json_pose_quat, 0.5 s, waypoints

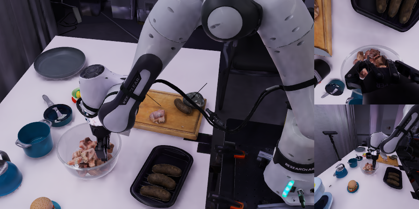R 587 -11 72, -1 0 -100, -15 99 0, 51. Camera 260 712 970, 15 -74 -66, -98 -20 0
{"arm": {"position": [0.587, -0.011, 0.072], "rotation": [0.005, 0.075, -0.997, 0.000], "gripper": 0.051}}

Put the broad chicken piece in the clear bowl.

{"arm": {"position": [0.566, -0.061, 0.156], "rotation": [0.000, -0.031, -1.000, -0.001], "gripper": 0.086}}
